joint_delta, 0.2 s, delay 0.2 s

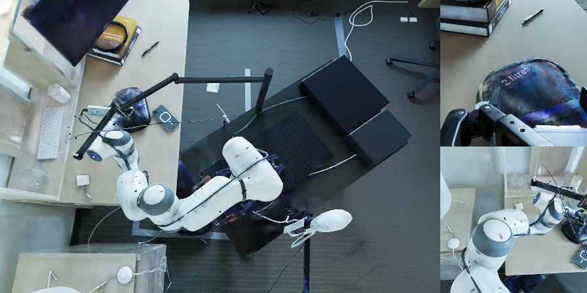R joints 5 83 -67 -104 9 151 -87, 274 -647 100, -58 -69 -43, -77 64 0, 87. Camera 197 93 1291, -16 -23 -96, -83 56 0

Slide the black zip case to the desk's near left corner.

R470495519514502507500500
